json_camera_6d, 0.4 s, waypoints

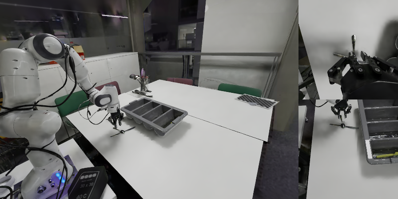R -250 210 1024, 7 90 42, 63 -37 68, 35. Camera 650, -7 -90 -42
{"arm": {"position": [-0.250, 0.210, 1.024], "rotation": [-0.772, -0.221, 0.596, 0.632, -0.368, 0.682], "gripper": 0.035}}

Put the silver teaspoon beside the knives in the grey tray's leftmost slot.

{"arm": {"position": [-0.254, 0.225, 1.027], "rotation": [-0.794, -0.203, 0.573, 0.603, -0.375, 0.704], "gripper": 0.035}}
